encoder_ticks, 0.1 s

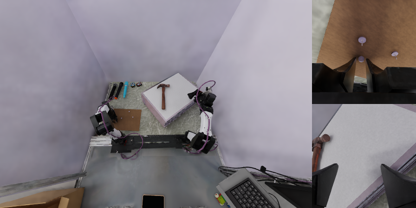R joints -24 62 51 -12 -31 21, 341 -351 252, 93 15 -33, -4 -85 -52, 87. L joints 27 89 49 -49 -1 -1, 189 401 21, 2 1 -100, 47 -88 0, 20. Camera -170 18 977, 51 -3 -86, -2 -100 3
1771,2755,2631,1909,1693,2286,87,2357,3065,2602,1495,2042,2037,20

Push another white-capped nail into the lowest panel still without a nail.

1771,2755,2631,1909,1693,2286,87,2358,3056,2628,1466,2045,2039,19
